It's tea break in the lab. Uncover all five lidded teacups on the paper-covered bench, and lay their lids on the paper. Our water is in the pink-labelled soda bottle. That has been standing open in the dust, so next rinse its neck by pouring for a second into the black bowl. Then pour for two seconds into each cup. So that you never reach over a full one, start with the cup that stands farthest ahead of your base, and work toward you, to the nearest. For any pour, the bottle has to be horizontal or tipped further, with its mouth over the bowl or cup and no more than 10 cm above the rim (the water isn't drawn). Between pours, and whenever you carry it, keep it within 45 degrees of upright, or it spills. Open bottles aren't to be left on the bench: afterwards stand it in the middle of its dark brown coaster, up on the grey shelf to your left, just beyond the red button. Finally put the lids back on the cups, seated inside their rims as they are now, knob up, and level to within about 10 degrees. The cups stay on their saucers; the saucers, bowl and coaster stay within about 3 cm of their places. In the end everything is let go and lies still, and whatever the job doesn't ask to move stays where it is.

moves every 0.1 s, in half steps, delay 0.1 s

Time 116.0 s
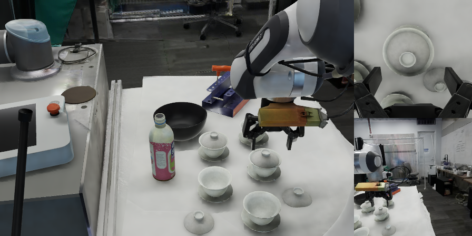C533 R554659451500600502600500497085e555532348

R490510510
R490514507
R489516506
R490514507
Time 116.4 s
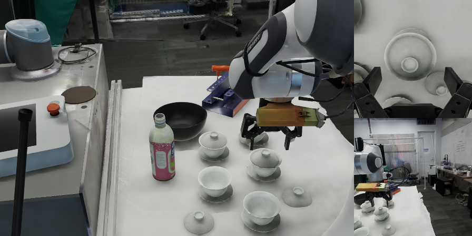C533 R553661452499600501600501497085e555533350

R490508507
R492504509
R492500509
R493498507
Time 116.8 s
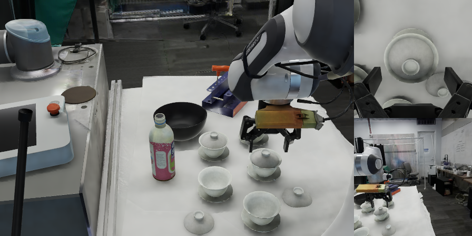C533 R553662452499600501600501497085e555533351

R492498506
R492498506
R493500504
hold
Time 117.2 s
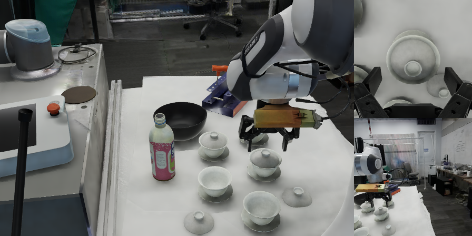C533 R552662453499600501600501497085e555533352

hold
R506500497
R506498497
R503498497
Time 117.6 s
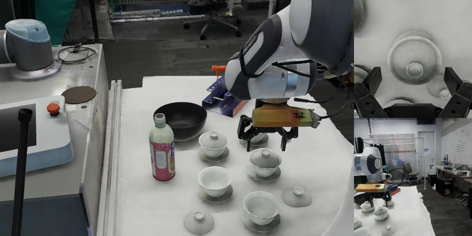C533 R552662453500600500600500497085e554534352

hold
hold
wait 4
R501498499500500500460
R500498500500500500460
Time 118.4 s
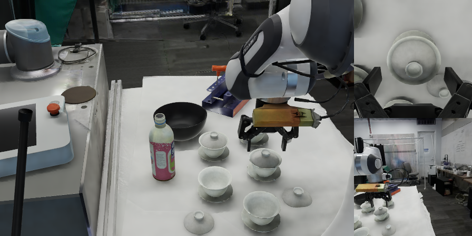C533 R552662453500600500600500497084e554534352

R500498500500500500460
R500498500500500500460
R500498500500500500460
R500498500500500500460
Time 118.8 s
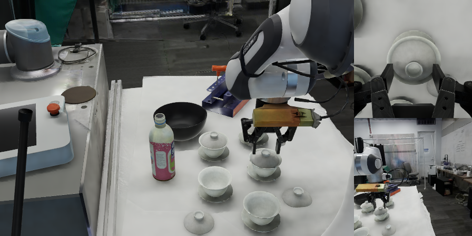C533 R552662453500600500600500497052e554534352

R500498500500500500460
R500498500500500500462
R500498500500500500470
R500500500500500500475
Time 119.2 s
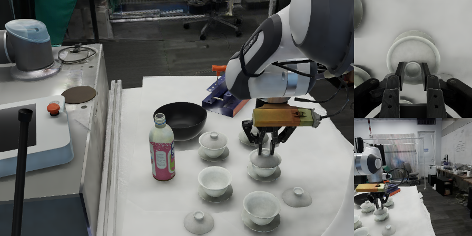C533 R552662453500600500600500497025e554534352

R500500500500500500475
R500484500500500500475
R500470500
R510456504
R518448510
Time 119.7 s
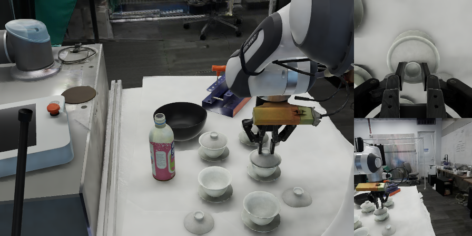C533 R552661453500600499600500497025e554534352

R543454522500502500490
R562464537501504501490
R562478537
R569490541500504503490
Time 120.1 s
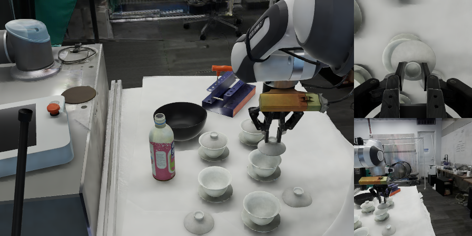C533 R558653456501600500600499495025e555533351

R571502548500504503490
R564508549500504503490
R565524556499506504490
R568534559499506504490
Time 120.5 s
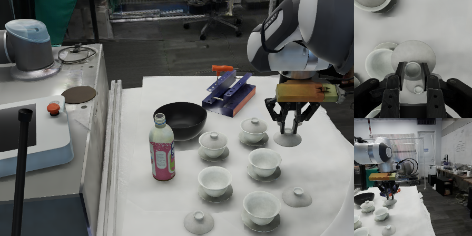C533 R569651461502600500600498492025e558534353

R550534549
R543554545
R537570542500504506490
R526562534500502506490
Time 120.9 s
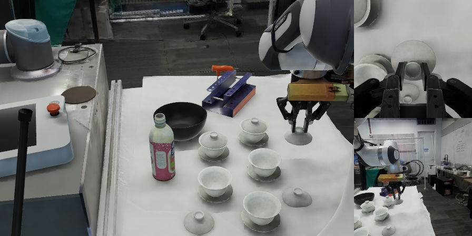C533 R577655466502600499599498489025e560539359

R519568532503502506490
R510568530504502504490
R507566527506502506490
R504560524506502506490
